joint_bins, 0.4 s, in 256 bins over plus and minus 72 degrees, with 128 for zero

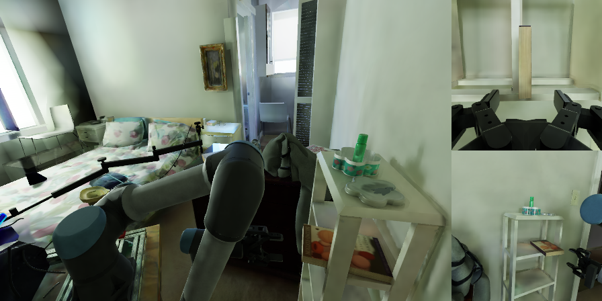R joints -204 -19 132 -293 -92 -90, 504 -93 55, 89 -45 0, 0 0 100, 72. Camera 272 -501 562, 22 90 -37, 96 -27 -9

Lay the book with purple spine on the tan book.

129 128 128 128 128 128 216
